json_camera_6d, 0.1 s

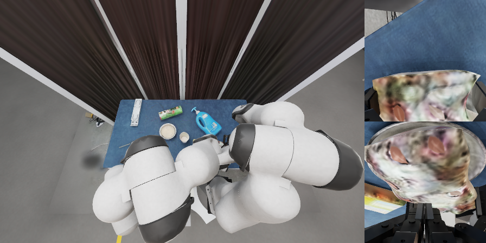R 294 185 801, -56 70 44, 65 70 -28, 1. L 263 262 824, 5 36 93, -87 -45 22, 80. Camera 898, -1 -38 -93
{"right": {"position": [0.294, 0.185, 0.801], "rotation": [0.505, -0.130, 0.854, 0.654, 0.703, -0.279], "gripper": 0.001}, "left": {"position": [0.263, 0.262, 0.824], "rotation": [-0.496, 0.818, -0.290, -0.867, -0.447, 0.219], "gripper": 0.080}}

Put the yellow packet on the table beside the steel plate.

{"right": {"position": [0.289, 0.185, 0.806], "rotation": [0.525, -0.138, 0.840, 0.649, 0.704, -0.290], "gripper": 0.000}, "left": {"position": [0.268, 0.259, 0.829], "rotation": [-0.491, 0.826, -0.277, -0.870, -0.450, 0.201], "gripper": 0.080}}
